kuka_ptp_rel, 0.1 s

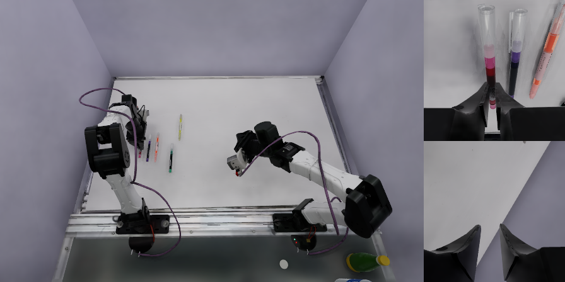R joints 37 71 44 -12 -13 -101, 297 -76 150, 45 63 -63, 38 51 77, 27. L joints 8 110 77 -52 2 9, 334 354 31, 9 -2 -100, -1 -100 2, 9. Camera -167 45 951, 49 -1 -87, -1 -100 0

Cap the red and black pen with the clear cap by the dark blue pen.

L: PTP_REL {A1 -0.01, A2 0.05, A3 -0.08, A4 0.11, A5 0.01, A6 -0.05}
L: GRIP(0.0)
